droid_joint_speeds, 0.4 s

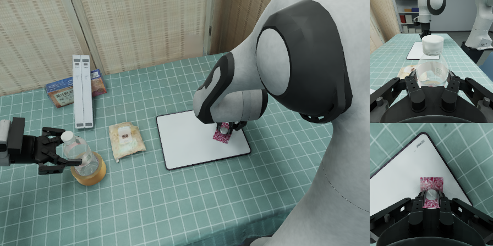R joints 13 14 -14 -149 11 162 -17, 435 -278 31, 0 0 -100, -64 -77 0, 27. L joints 36 15 -16 -138 -55 104 107, 412 195 141, -6 -91 -42, -100 6 1, 62. Camera -8 4 803, 54 -16 -83, -28 -96 1

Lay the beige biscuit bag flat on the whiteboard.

[0.01, 0.00, 0.00, -0.02, 0.00, 0.03, 0.00, 0.02, 0.00, 0.01, 0.00, 0.00, -0.02, 0.00, 0.01, 0.00]
